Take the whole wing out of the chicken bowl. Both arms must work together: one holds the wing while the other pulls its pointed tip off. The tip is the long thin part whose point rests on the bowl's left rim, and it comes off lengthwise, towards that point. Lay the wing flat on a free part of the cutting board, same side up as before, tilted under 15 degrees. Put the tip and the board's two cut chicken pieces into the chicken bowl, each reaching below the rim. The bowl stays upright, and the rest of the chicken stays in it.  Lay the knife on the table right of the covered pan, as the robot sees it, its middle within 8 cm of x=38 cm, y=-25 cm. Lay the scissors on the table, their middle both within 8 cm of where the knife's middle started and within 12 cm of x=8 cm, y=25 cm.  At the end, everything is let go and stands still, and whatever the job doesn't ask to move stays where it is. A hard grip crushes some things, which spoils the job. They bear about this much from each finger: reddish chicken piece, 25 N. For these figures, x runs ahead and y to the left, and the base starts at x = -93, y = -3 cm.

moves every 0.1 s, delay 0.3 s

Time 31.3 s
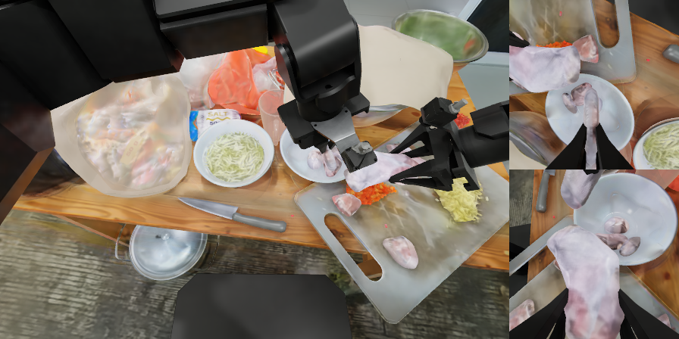C560 R556580297439578515524501597043e638542236 L526573305529596497408526470007e441522313

R513501477500515499490 L497529509497499503493
R512500479501514499490 L503531499497500500493
R511500478500514499490 L509529493496500498493e507525497
R510501478500513499490 L511519492497501498493e507508500
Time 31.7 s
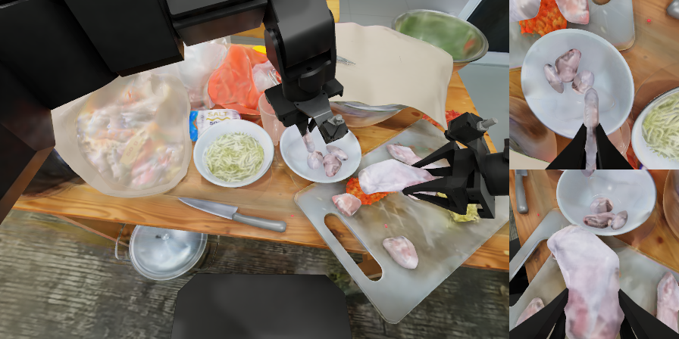C560 R563581293444577532550500586043e643530223 L520580317522598496407519467007e441523313

R507502475498511498490e497516459 L506514495
R506497485502519505490e493541439 L506508495
R508497486502518504490 L508504491e506489503
R509499485502517503490 L508502491e507481504
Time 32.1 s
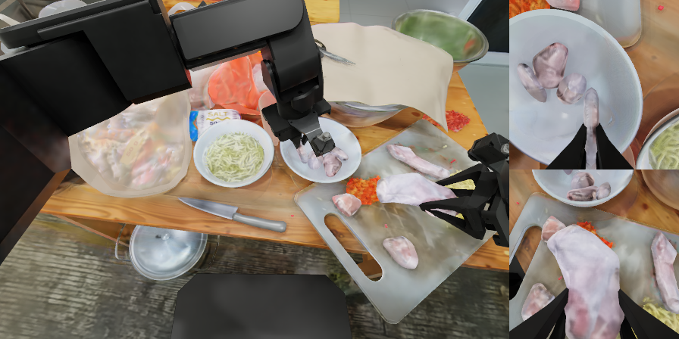C560 R570584286456579543568498573043e644513218 L520590318522597494408518465007e442531312

R509501484502517502490 L501500496502503502493
R505510486501513502490 L503500494
R501515489501508502490e487522476 L503501491499503500493e505484503
R499517491499505502490e489520483 L504501493e506478504
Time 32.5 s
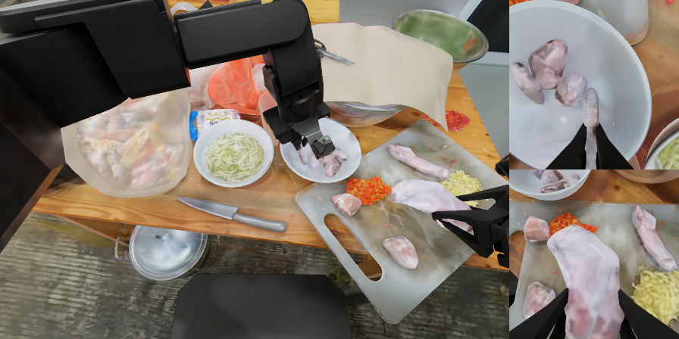C560 R576585281468576556586499551043e640527198 L521591318522597494408518464007e442528313

R500515496500504502490 L498499499502502502493
R501513500 L503498499
R500512499 L504500496e505483502
R500510500 L503500498e506480502
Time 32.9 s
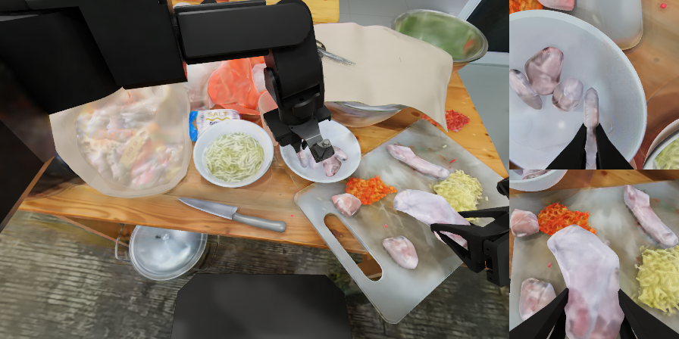C560 R577590278473575560591500541043e636534189 L521592317521598493407517466007e443523313

R500509499 L496501502501501503493
R500508499
R500508499e494511493 L502501500
R500508500e493512493 L500501501
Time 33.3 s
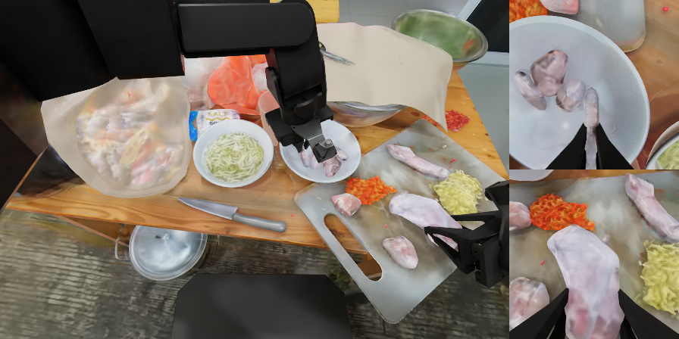C560 R577594278473575560591499541043e635537189 L522591316522597493407518467007e444519314

R501505500 Le503485501
R501503499500501500524 L500500502500500500519e503487501
R500501499500500500524 L497500502501501501519
R499501499500500501517 L500501499500500499515
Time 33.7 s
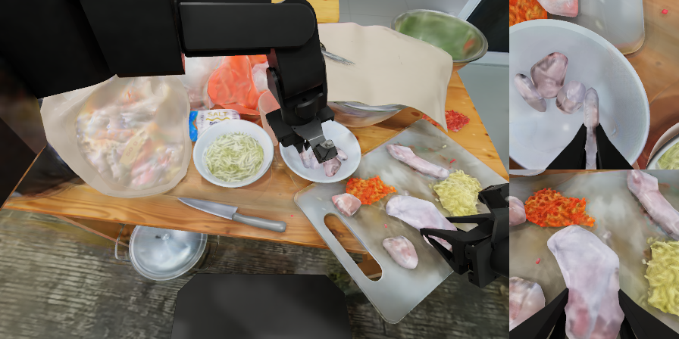C560 R577597278473575560591500541043e634540188 L522591316522597492408518467007e445518314

hold
L500502498
hold
hold
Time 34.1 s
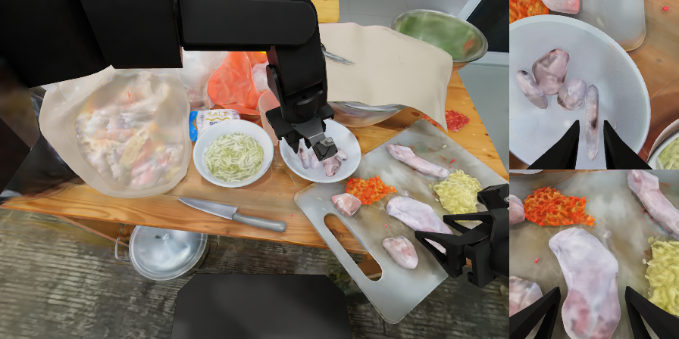C560 R577597278473575560591499541066e634540188 L522591316522597493407518467024e446515314

L498501500
hold
hold
hold
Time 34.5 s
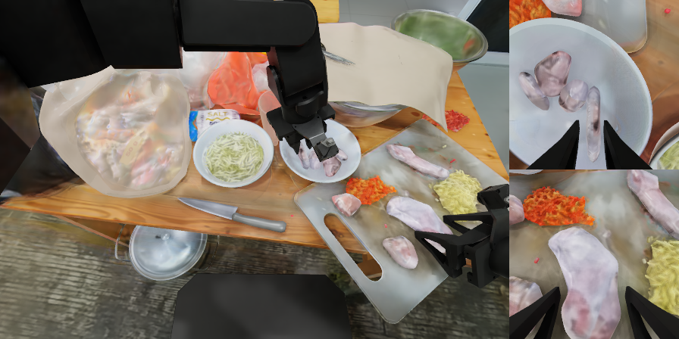C560 R577597278473575561591500541066e633540188 L522591316522597492408519467024e446515314

R504491492 L496487502
R507481485 L493474503
R506472481500497498500 L490461506
R501465484502492499500 L489457508
R494472495503486499500 L485461505502497498500e481464494
